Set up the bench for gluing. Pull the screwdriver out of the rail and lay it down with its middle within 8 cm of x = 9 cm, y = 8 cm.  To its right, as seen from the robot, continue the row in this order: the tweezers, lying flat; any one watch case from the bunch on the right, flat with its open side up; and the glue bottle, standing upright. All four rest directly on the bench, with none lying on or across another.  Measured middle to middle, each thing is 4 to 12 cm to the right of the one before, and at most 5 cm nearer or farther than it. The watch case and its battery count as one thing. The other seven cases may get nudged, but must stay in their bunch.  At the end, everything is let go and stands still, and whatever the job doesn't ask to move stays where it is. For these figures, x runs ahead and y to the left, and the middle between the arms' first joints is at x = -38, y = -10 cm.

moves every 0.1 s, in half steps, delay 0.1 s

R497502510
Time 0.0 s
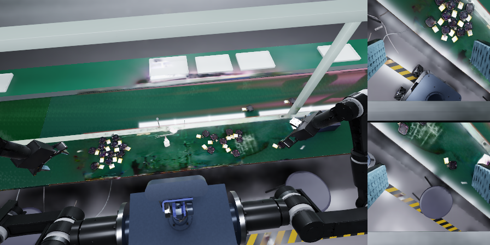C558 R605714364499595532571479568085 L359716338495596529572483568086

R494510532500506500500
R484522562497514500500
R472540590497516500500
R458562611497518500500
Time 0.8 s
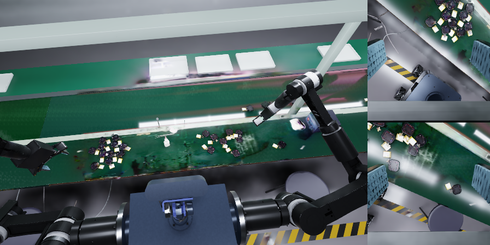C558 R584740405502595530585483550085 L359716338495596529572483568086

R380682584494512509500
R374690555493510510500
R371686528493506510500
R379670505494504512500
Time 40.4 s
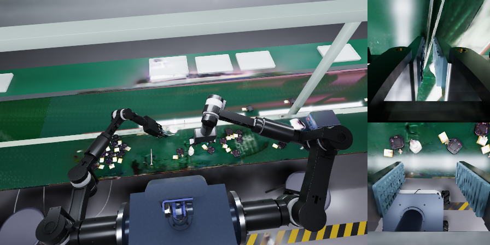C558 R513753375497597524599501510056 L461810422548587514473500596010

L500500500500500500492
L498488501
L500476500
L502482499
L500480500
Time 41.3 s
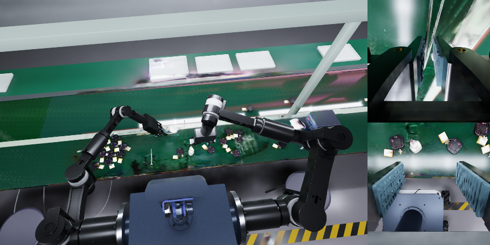C558 R513753375497597524599501510056 L461804421548587513474500596010

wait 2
L499500488500486500492
L499502478500470500492
L494502485503480500492
L495500484503482500492
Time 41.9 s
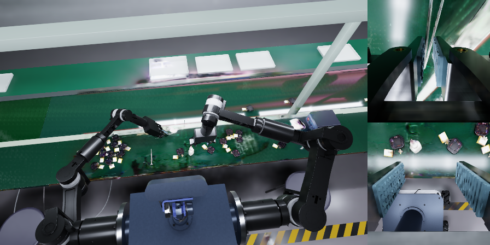C558 R513753375497597524599501510056 L462803418546586520461499592009

L498500477500470500492
L497502482501480502492
L495502484501480502492
L498502477500470500492
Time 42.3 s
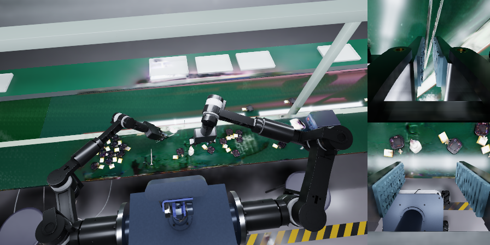C558 R513753375497597524599501510056 L461803415541587529442500582009

L497502482501482502492
L495500484501482502492
L498500477500470500492
L497500482501480502492
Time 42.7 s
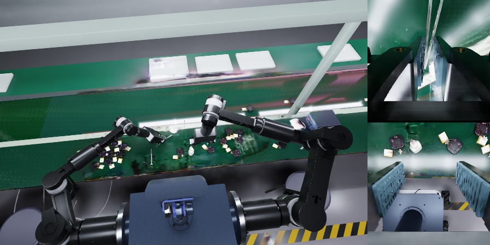C558 R513753375497597524599501510056 L461803410535586536427501568009

L499500481501482502492
L498502477500470500492
L500502483503480500492
L500500483501482502492
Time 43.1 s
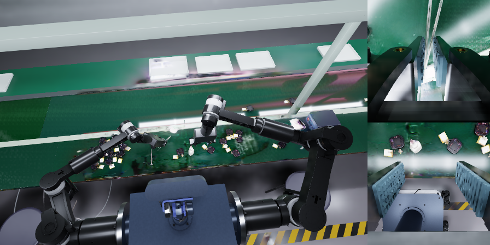C558 R513753375497597524599501510056 L461803406528586542417500555009

L499500476500470500492
L499500481501480502492
L501500482501482502492
L498502477500470500492
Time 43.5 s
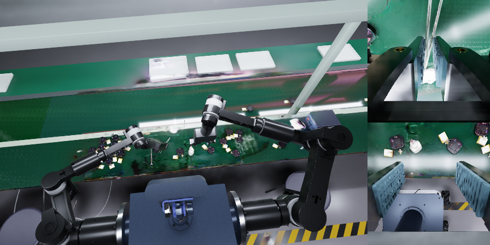C558 R513753375497597524599501510056 L459804402519586547407500537009

L501500482501480502492
L501500482501482502492
L499502476500472500492
L503500480500480500492
